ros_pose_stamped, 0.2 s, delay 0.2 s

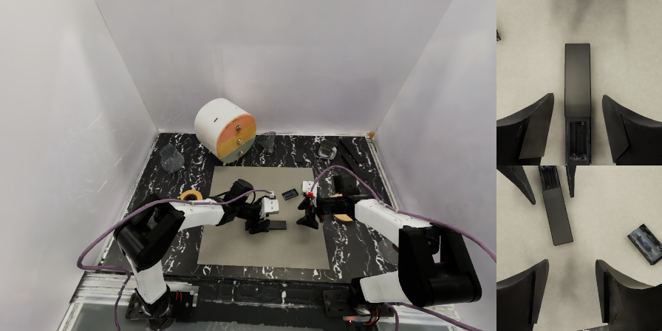R 272 -160 84, 20 84 -50, 97 -23 -1, 56. L 260 -43 44, 0 -82 -57, -100 0 0, 56. Camera -81 8 817, 62 2 -78, -1 -100 -3
right_pose: {position: {x: 0.2724, y: -0.1603, z: 0.0844}, orientation: {x: -0.682, y: -0.535, z: -0.389, w: 0.312}}
right_gripper: {position: 0.0558}
left_pose: {position: {x: 0.2600, y: -0.0425, z: 0.0436}, orientation: {x: 0.626, y: -0.628, z: 0.327, w: 0.326}}
left_gripper: {position: 0.0559}

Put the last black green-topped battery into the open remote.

right_pose: {position: {x: 0.2722, y: -0.1580, z: 0.0834}, orientation: {x: -0.682, y: -0.535, z: -0.390, w: 0.310}}
right_gripper: {position: 0.0559}
left_pose: {position: {x: 0.2693, y: -0.0023, z: 0.0709}, orientation: {x: 0.644, y: -0.644, z: 0.294, w: 0.290}}
left_gripper: {position: 0.0562}
